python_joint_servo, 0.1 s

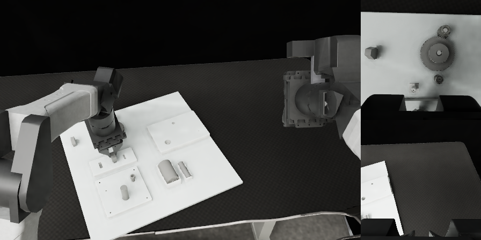R joints -1 72 72 -41 -1 0, 338 -254 228, 76 0 -65, -1 -100 -1, 23. L joints -15 120 93 -44 -11 -35, 428 144 35, 36 10 -93, 36 -93 3, 10. Camera -114 1 711, 69 -4 -72, -6 -100 0
right.servo_j([-0.018, 1.250, 1.262, -0.719, -0.016, -0.003])
right.gripper.move(0.023)
left.servo_j([-0.260, 2.086, 1.620, -0.776, -0.196, -0.604])
left.gripper.move(0.010)

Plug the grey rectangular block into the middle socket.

left.servo_j([-0.273, 2.081, 1.590, -0.745, -0.222, -0.619])
left.gripper.move(0.000)
